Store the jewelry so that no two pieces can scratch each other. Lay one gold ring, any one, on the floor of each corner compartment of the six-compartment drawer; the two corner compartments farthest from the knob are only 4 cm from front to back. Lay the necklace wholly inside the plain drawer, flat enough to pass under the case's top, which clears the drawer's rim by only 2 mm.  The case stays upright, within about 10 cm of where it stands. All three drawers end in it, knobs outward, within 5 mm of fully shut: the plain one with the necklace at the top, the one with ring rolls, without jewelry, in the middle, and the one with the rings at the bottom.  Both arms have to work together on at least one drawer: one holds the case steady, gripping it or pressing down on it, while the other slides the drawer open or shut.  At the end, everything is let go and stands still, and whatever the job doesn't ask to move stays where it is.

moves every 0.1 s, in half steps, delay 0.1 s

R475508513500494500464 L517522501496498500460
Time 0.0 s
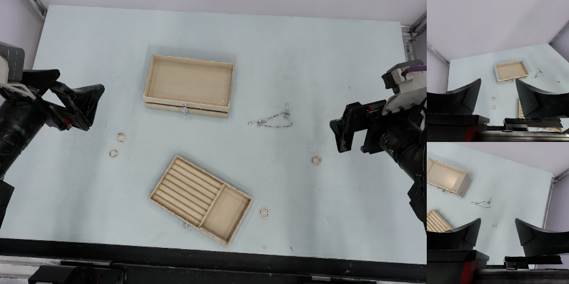C574 R569629301482555582597497523087 L443609311536519591593493465087

R450516526500486500464 L532544503491496501460
R428522541502482501474 L547566502488494503464
R417520552504478502500 L546572509488490503491
R419508557509480504500 L542566514490486502495
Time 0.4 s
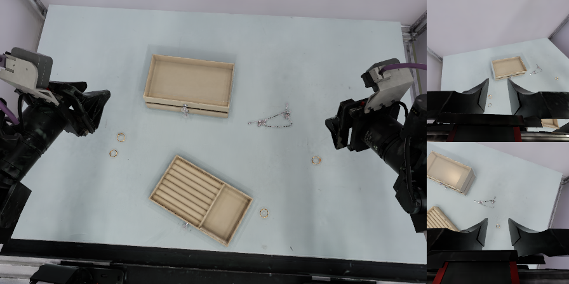C574 R561635304475559577595498532051 L450619310537528589593492464041

R440492550512486503500 L526540515497484501500
R438482554516486504500 L525536517499484502500
R429474559517484505500 L527536518499484502500
R417474567517480507500 L538548518497484501500
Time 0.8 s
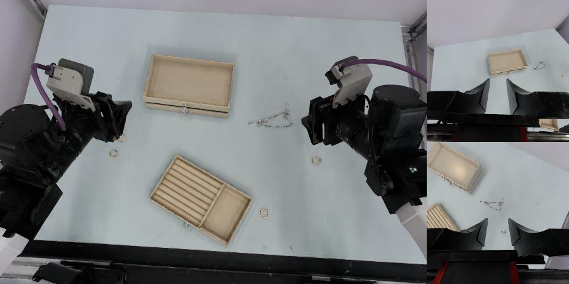C574 R552641308469560574592499540051 L456628310533534588594492468041

R430474557517484507500 L531540515497486501500
R428476556514482508500 L531542515497486501500
R424474557516480509500 L532538518499484502500
R408474563516476509500 L542548518497484501500
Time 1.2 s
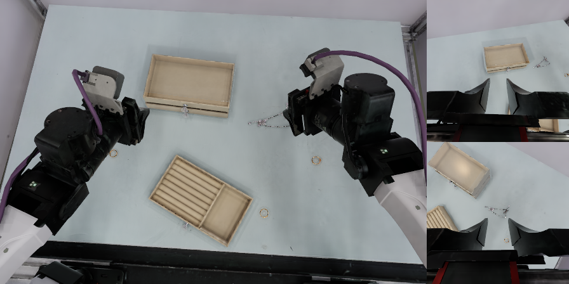C574 R543644314463560571589499546051 L463638311529540587596493472041

R421476553516480509500 L536542513497488501500
R420478551514478508500 L531542513497486501500
R419478553514478508500 L531540515500486500500
R406476562516474509500 L542548518497486501500
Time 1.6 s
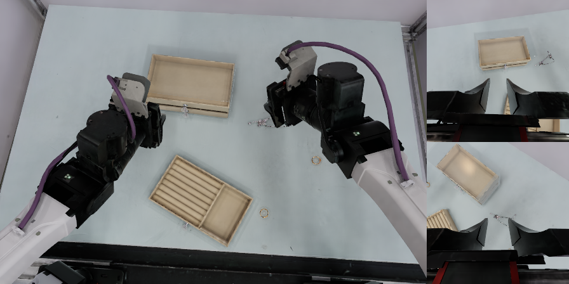C574 R534647319457560568585500553051 L469647311525546585596495474041

R418478550514478508500 L538538514497488501500
R420482546511476509500 L536536517497488501500
R419482548511476509500 L536526522503486499500
R406482558513474510500 L547530527503486499500
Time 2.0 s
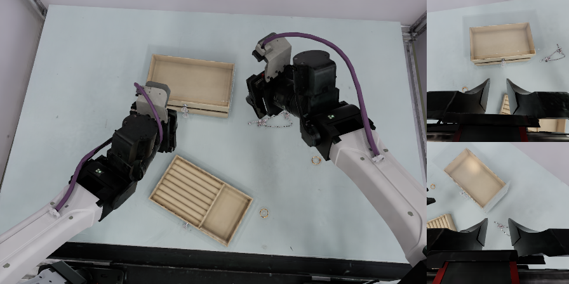C574 R523650326450559564579501561051 L474660310520554582597498478041

R418484545512476507500 L543516527503488497500
R416490540511476509500 L532512531505488498500
R415488542511474509500 L522508535506488496500
R412484549511474509500 L521514537505488498500
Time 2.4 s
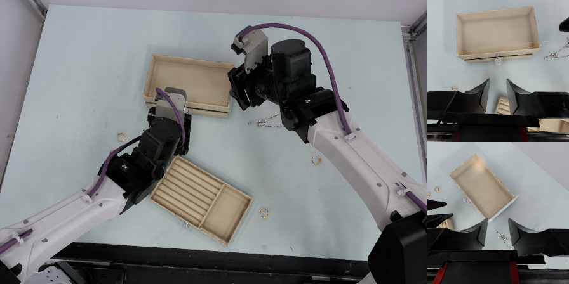C574 R513653332443558559573502568051 L479668310516558580598500480041

R419494542511476509500 L519530538502488501500
R434502526508480508500 L517534537502490501500
R456508512507484505500 L516514535505492498500
R469506513508488506500 L512494529508494497500
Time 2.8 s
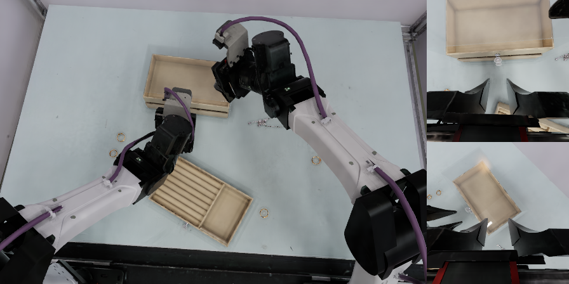C574 R505656337438556555568502574051 L480678312512563577598503483041

R475518507507492505500 L512474529511494494500
R479528504505492504500 L513466530514494493500
R481544498499494502500 L512468527511494494500
R483556495494494498500 L511470526511494494500
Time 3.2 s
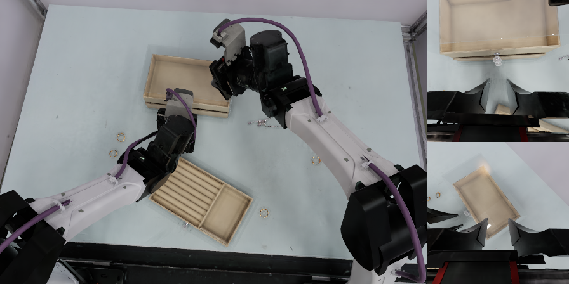C574 R503656339436552557567500575051 L480678313512562578599502484041

R484564491490494493500 L508476521509496495500
R488564488488494493500 L503486512505498498500
R491572485485496489500 L498498504
R494578484483496489500
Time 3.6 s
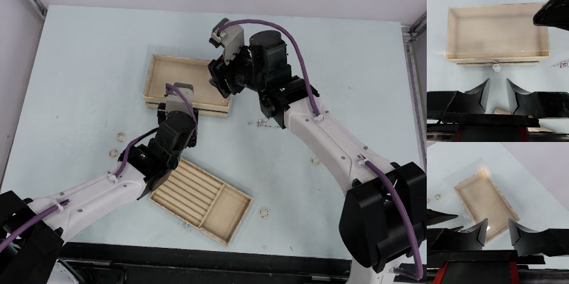C574 R502656341435550557566499575051 L481675316512558580599501485041

R494584482482498486500
R495590481480498485500
R496596479478498484500
R497602477475498483500
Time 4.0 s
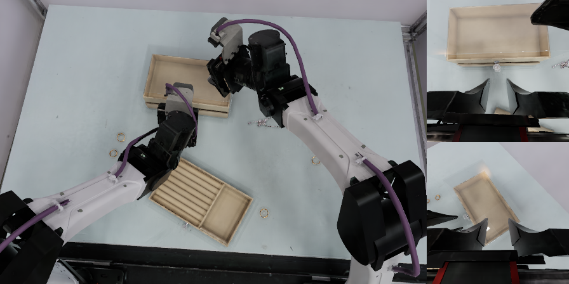C574 R501656342434549557565498576051 L481674316511558580599501485041

R500602474475498483500
R504602471475500483500
R507602468473500482500
R507602468473500482500
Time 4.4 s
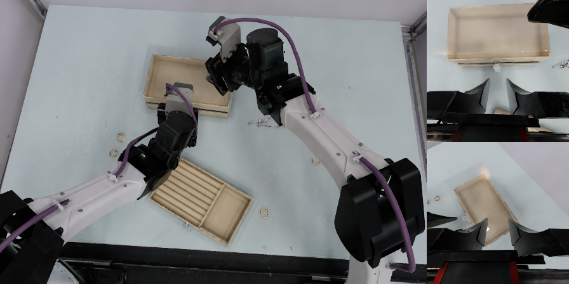C574 R501656342434548557564498576051 L481675316511558580599501485041

R507602468473500482500
R507602468473500482500
R507602468473500482500
R505602467473500482500
R505602467473500482500 L503500512500498500500
R507602468473500482500 L505500524
R507602468473500482500 L504500526
R507602468473500482500 L500502522
R505602467473500482500 L492504518
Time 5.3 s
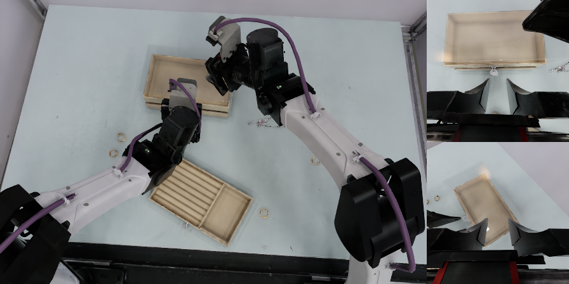C574 R501656342434548557564498576051 L484674319512557581599500485041

R507602468473500482500 L491504520497496503500
R505602467473500482500 L488506519
R507602468473500482500 L489508515
R507602468473500482500 L487508514
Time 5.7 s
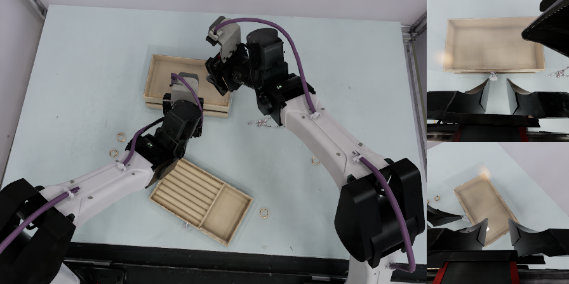C574 R501656342434548557564498576051 L484674322511557581599500487041

R505602467473500482500 L489508517
R505602467473500482500 L488506512
R507602468473500482500 L489506506
R507602468473500482500 L489508500
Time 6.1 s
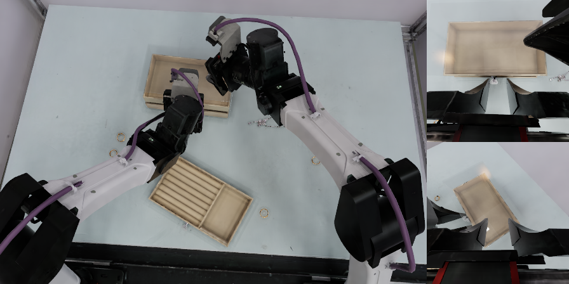C574 R501656342434548557564498576051 L484674325510557582599500488041

R507602468473500482500 L489508500
R507602468473500482500 L489506500
R505602467473500482500 L491506501
R507602468473500482500 L496504500
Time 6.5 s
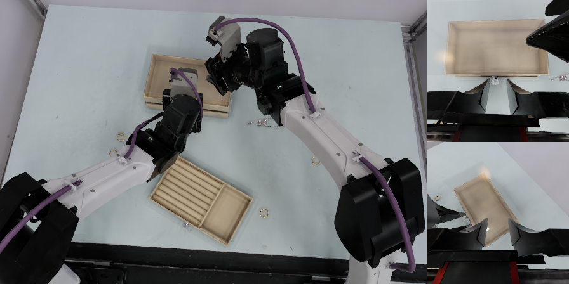C574 R501656342434548557564498576051 L483674325510558581599501488041

R507602468473500482500
R507602468473500482500
R507602468473500482500
R505602467473500482500
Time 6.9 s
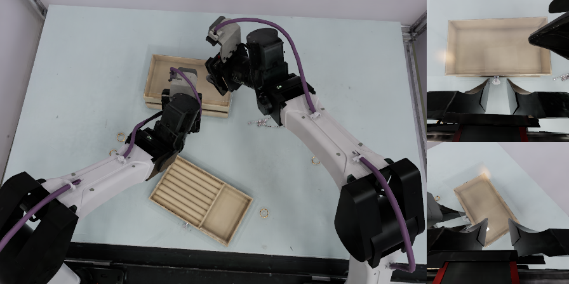C574 R501656342434548557564498576051 L483675325510559580599501487041

R505602467473500482500 L500500500501500498460
R507602468473500482500 L500500500501500498460
R507602468473500482500 L500500500501500498473
R505602467473500482500 L505500498502502496483
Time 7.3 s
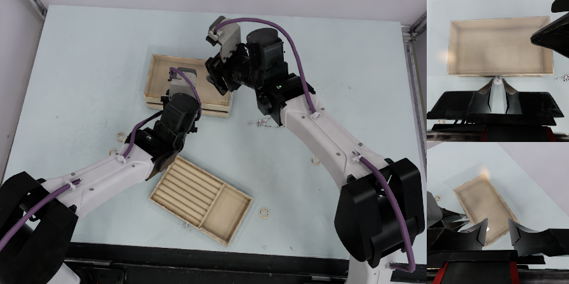C574 R501656343434548557565498576051 L482675325509559581599502488019

R505602467473500482500 L504500500502500496483
R505602467473500482500 L504498500502500496483
R505602467473500482500
R505602467473500482500
R505602467473500482500
R505602467473500482500
R505602467473500482500 L501500492
R505602467473500482500 L503500484
R505602467473500482500 L499500461
R505602467473500482500 L495498439
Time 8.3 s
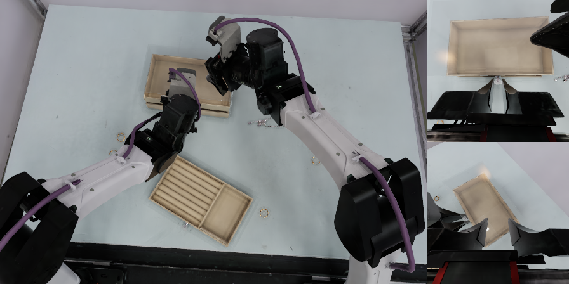C574 R501656343434548557565498576051 L482675325510557582599501488019

R505602467473500482500 L486498420
R505602467473500482500 L488498410
R505602467473500482500 L489498413
R505602467473500482500 L489498424
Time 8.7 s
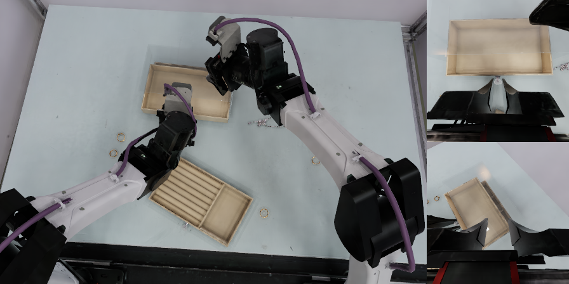C574 R501656343434548557565498576051 L481675314511557581599499487019

R505602467473500482500 L489496443
R505602467473500482500 L490494452
R505602467473500482500 L492494457
R505602467473500482500 L490494457
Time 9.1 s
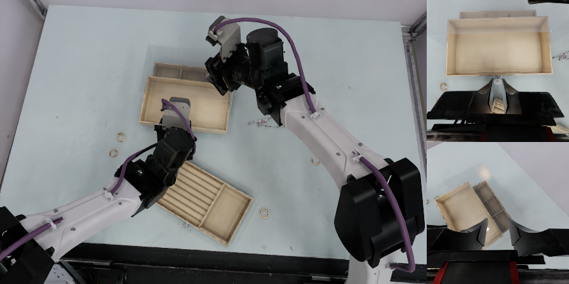C574 R500656343434548557565498576051 L480675307511558581599499487019

R505602467473500482500 L493492466
R505602467473500482500 L491492470
R505602467473500482500 L492492473
R505602467473500482500 L492492468
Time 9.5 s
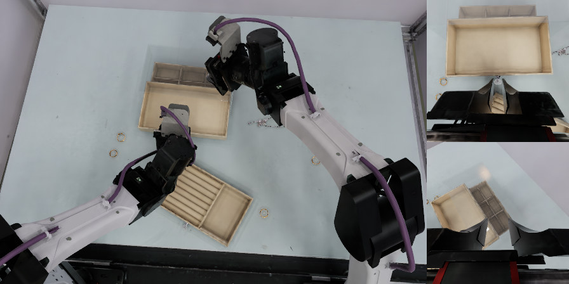C574 R500656343434548557565498576051 L480675304511558581599499487019

R505602467473500482500 L492492468
R505602467473500482500 L490492467
R505602467473500482500 L491492475
R505602467473500482500 L492490479
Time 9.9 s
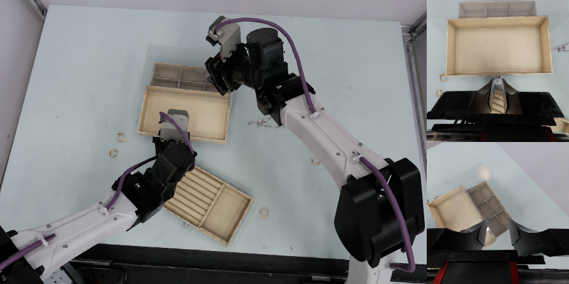C574 R500656343434548557565498576051 L480675301511558581599499487019

R505602467473500482500 L493490486
R505602467473500482500 L492490488
R505602467473500482500 L492490488
R505602467473500482500 L492490488
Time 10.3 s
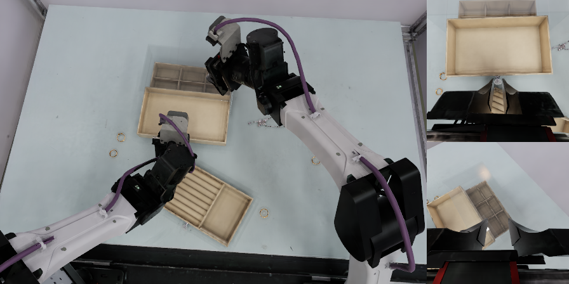C574 R500656343434548557565498576051 L480675300511558581599499487019

R507602468473500482500 L493492491
R505602467473500482500 L493492495
R505602467473500482500 L495494502
R505602467473500482500 L496496505
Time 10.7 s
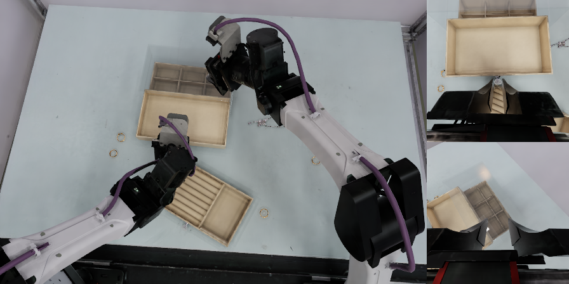C574 R500656343434548557565498576051 L479675298511559580599499487019

R505602467473500482500 L496496505
R505602467473500482500 L496496505
R505602467473500482500 L496496505
R507602468473500482500 L496496505
R505602467473500482500 L496496505
R505602467473500482500 L496496505
R505602467473500482500 L496496505
R505602467473500482500 L496496505
R505602467473500482500 L498498504
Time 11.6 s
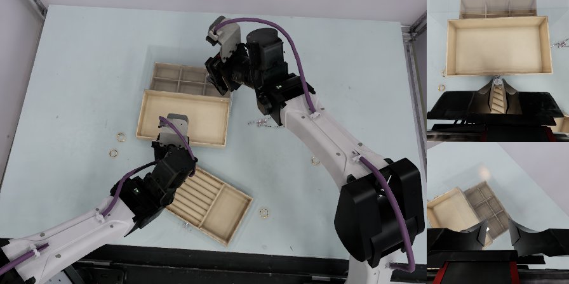C574 R500656343434548557565498576051 L479675298510559580599500487019

R505602467473500482500 L498498504
R507602468473500482500 L498498504
R505602467473500482500 L498498504
R505602467473500482500
R505602467473500482500
R505602467473500482500 L502502501500502500522
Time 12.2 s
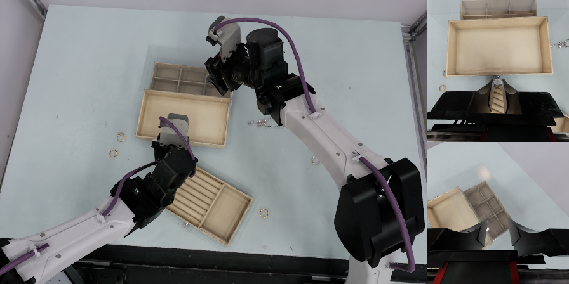C574 R500656343434548557565498576051 L479674298510558581599501487019

R505602467473500482500 L502506501500502500522
R505602467473500482500 L503508499500502500521
R505602467473500482500 L505512493494504498500
R508574471476500485500 L506512481493504497500
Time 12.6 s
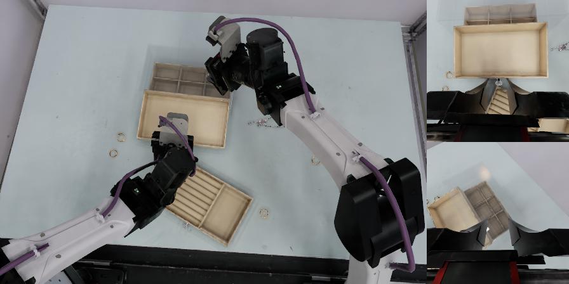C574 R500656343434548557565498576051 L479673300508556583599503488040

R511546474479500489500 L504506471493504497500
R512516477482500492500 L498498458491508496500
R515488480484500496500 L491494450488512497500
R516470483487500499500 L487502444483516499500
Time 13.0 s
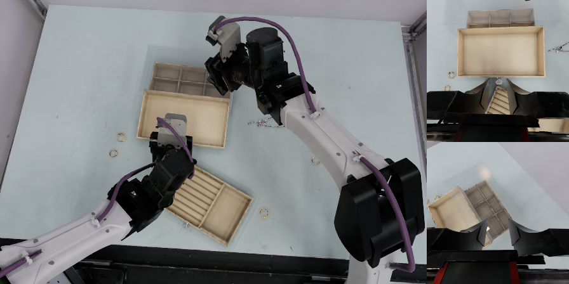C574 R501656342434550556565499576051 L478669298510553584599501488040

R533462468486488492489 L475512450476530505486
R545452450484476487489 L467522455468546508486
R565452434481466479492 L462526458465558511490
R576454424480460476500 L457524462462564512500
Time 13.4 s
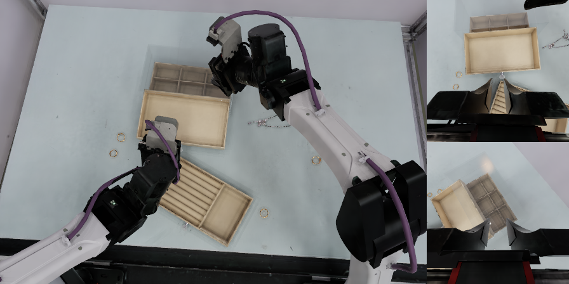C574 R505656338435559547560501580040 L472664296517555582598502478026

R571464424483454473500 L468524454462570512500
R561474422486450472500 L474526448460574513500
R549496425488448471500 L477522447460576511500
R542524431487446470500 L482510451462576508500
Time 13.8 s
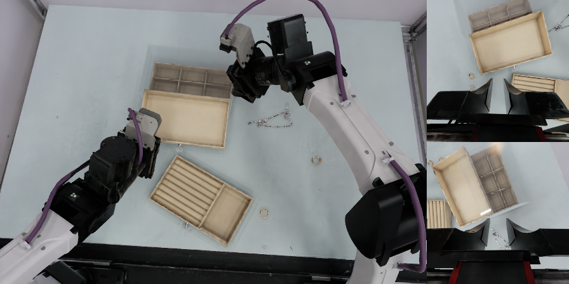C574 R516655329437572530544500590040 L462663295529565570590507457026

R539554438485448470500 L485498454465578505500
R538576447484448467500 L485492453466578503500
R530562461486462477500 L501500451470562500500
R530554465490466476500 L505506448468558497500
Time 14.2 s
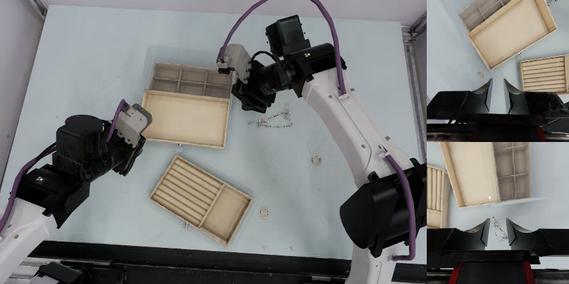C574 R520665322444582510521502598040 L455659296539572557575511435026

R528540475496470479500 L506514446466554499500
R526534480499472478500 L499512452467548497500
R520528484498478484500 L505508458472538495500
R517526485498480484500 L506506455473538493500
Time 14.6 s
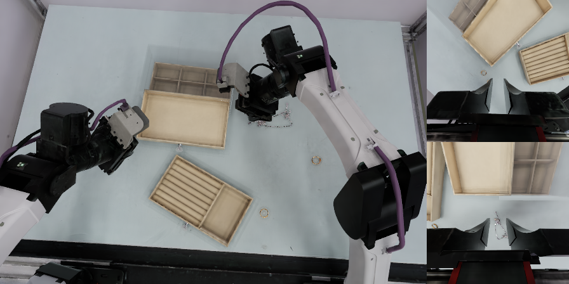C574 R524671319452588503510502600040 L451658294543578546562512422026

R514522487499484487500 L506506455471538492500
R513520486498484488500 L502504460471536492500
R511524485497486488500 L506504461472534490500
R508524482493488491500 L513508460472528488500
